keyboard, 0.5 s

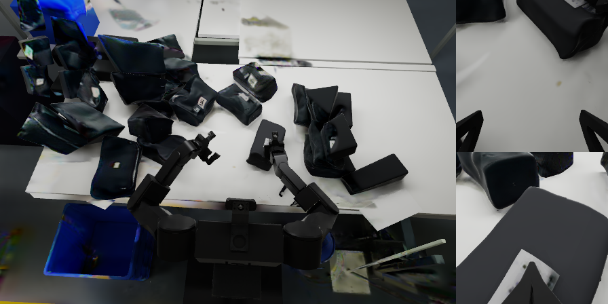R 215 1234 721, -13 49 86, 99 2 14, 0. L -84 1151 630, 54 74 40, 60 0 -80, 99. Camera 1331, -1 88 47, 100 1 0

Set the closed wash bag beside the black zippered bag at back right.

R> d24 w45 e1 L> a1 r1 w1
